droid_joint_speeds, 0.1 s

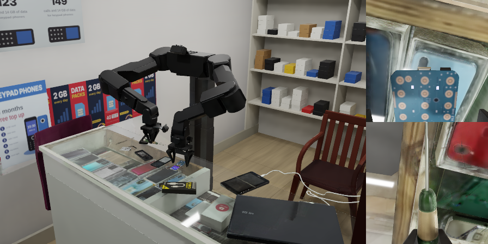R joints -74 16 109 -103 -68 6 72, 424 -6 42, -1 -1 -100, 99 16 -2, 14. L joints 78 -44 -113 106 -40 -62 19, 470 238 12, 0 0 -100, -20 98 0, 74. Torso joints 0. Base. Camera 1609 1238 772, -71 -61 -34, -65 76 0

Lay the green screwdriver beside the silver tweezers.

[0.05, 0.73, -0.21, -0.56, -0.18, -1.37, 0.17, 1.00, 0.00, 0.00, 0.00, 0.00, 0.00, 0.01, 0.00, 0.26, 0.000, 0.000, 0.000, 0.00]
